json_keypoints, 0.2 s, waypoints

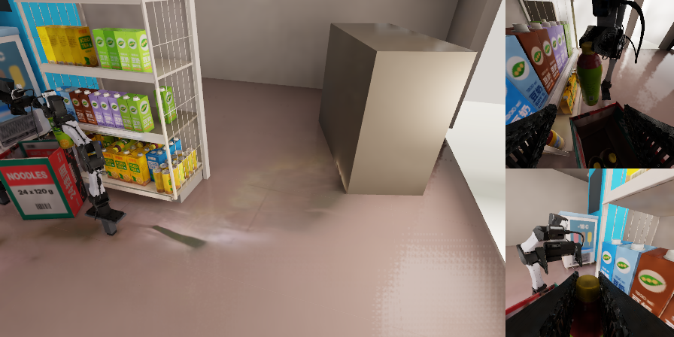R 165 -83 537, 47 87 11, 88 -48 3, 30. L 160 50 491, 1 -95 -30, -100 -1 -1, 94. Camera -907 -1571 1074, 80 27 -53, 32 -95 0
{"right": {"points": [108.4, -188.4, 524.2, 143.5, -71.6, 536.3, 187.0, -95.3, 537.6]}, "left": {"points": [158.8, 164.5, 526.7, 103.4, 49.4, 490.3, 217.4, 50.7, 490.9]}}

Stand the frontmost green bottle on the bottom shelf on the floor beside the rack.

{"right": {"points": [111.7, -173.2, 538.5, 156.2, -64.5, 564.9, 174.0, -73.6, 565.0]}, "left": {"points": [167.0, 147.3, 520.6, 107.1, 34.1, 485.3, 221.0, 31.7, 483.8]}}
